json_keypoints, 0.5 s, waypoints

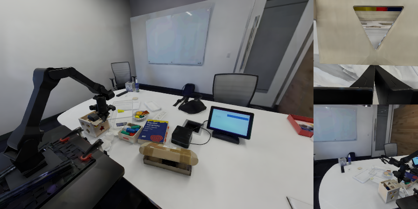R 379 101 135, -5 15 -99, 100 7 -4, 0. Camera 18 -570 589, 76 46 -46, 50 -86 -3
{"arm": {"points": [384.3, 83.3, 253.5, 368.8, 100.2, 135.3, 388.7, 101.6, 134.5]}}

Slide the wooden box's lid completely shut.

{"arm": {"points": [382.4, 119.7, 252.8, 366.8, 137.3, 134.7, 386.7, 138.6, 133.9]}}
